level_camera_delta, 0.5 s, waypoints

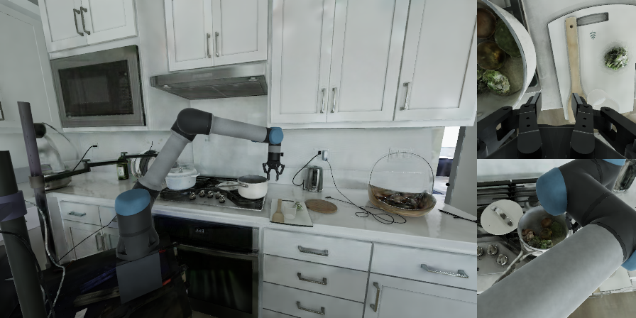R 205 274 947, -6 99 -8, 91 2 -41, 40. Camera 465, 0 16 99, 100 1 0

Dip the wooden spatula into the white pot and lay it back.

R538596474510484494501
